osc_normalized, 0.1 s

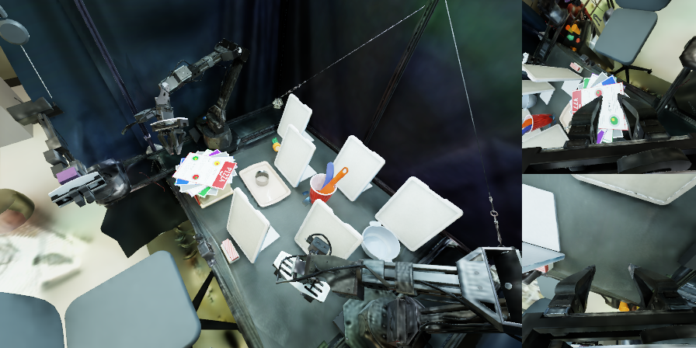R -132 -242 66, -1 15 -99, 32 -94 -15, 61. L -229 316 213, -33 -62 -71, -54 74 -39, 28. Camera -306 -332 772, 37 53 -77, 82 -58 0

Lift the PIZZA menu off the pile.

[0.000, 0.000, 0.000, 0.000, 0.000, 0.000, -1.00, 0.009, 0.048, -0.018, -0.065, -0.095, -0.021, 0.10]
